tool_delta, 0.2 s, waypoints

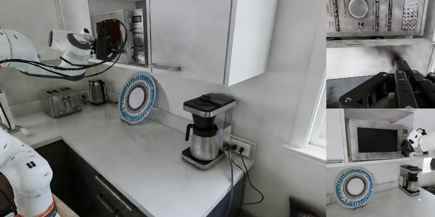R -223 90 1097, 67 20 71, -13 98 -15, 0. Camera 684, 0 36 93, 100 1 0

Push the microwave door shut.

R503492522504501501500
